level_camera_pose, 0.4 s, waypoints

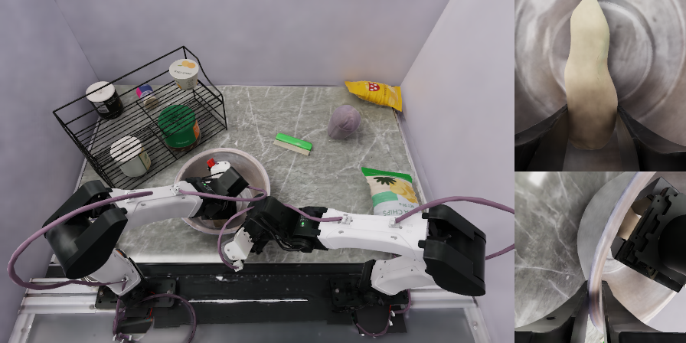R -8 760 292, -61 76 23, -54 -61 58, 15. L -91 825 348, -1 88 47, 100 -2 5, 46. Camera 861, 2 86 51, 100 -2 0
R498690323439576523446439558015 L477706337499588547600498505046

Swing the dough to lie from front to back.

R498690323439576522446439558007 L477708338496587549600501507044
